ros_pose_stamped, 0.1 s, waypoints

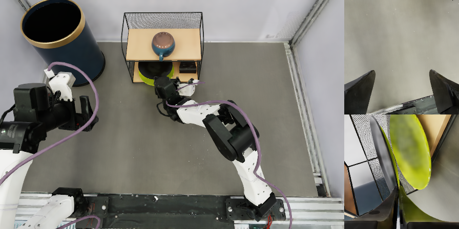R 496 46 76, 89 12 -44, -43 -4 -90, 2. L 254 260 240, 65 -25 -72, -18 -97 17, 88. Camera -33 -31 906, 40 2 -91, 1 -100 -1
right_pose: {position: {x: 0.4961, y: 0.0459, z: 0.0763}, orientation: {x: -0.633, y: 0.564, z: -0.345, w: 0.403}}
right_gripper: {position: 0.0024}
left_pose: {position: {x: 0.2544, y: 0.2599, z: 0.2397}, orientation: {x: 0.926, y: -0.051, z: 0.357, w: 0.114}}
left_gripper: {position: 0.0876}

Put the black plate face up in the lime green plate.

right_pose: {position: {x: 0.4991, y: 0.0471, z: 0.0374}, orientation: {x: -0.652, y: 0.557, z: -0.334, w: 0.390}}
right_gripper: {position: 0.0000}
left_pose: {position: {x: 0.2545, y: 0.2599, z: 0.2399}, orientation: {x: 0.926, y: -0.051, z: 0.357, w: 0.114}}
